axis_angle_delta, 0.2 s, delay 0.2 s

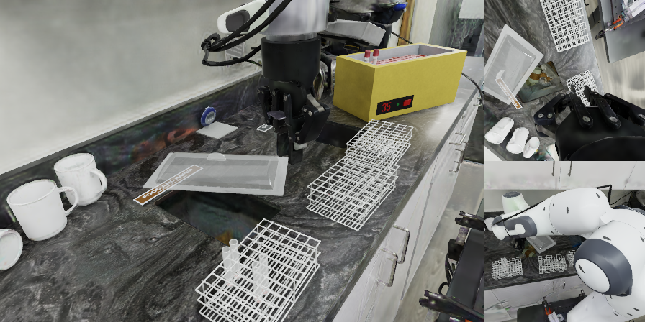R 387 334 180, 1 0 -100, -97 24 -1, 27. Camera 105 671 414, 66 -57 -49, -68 -73 -7

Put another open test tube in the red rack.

position: 0.4 11.1 -2.7; rotation: -0.01 0.01 1.00 24.6; gripper: 2.7
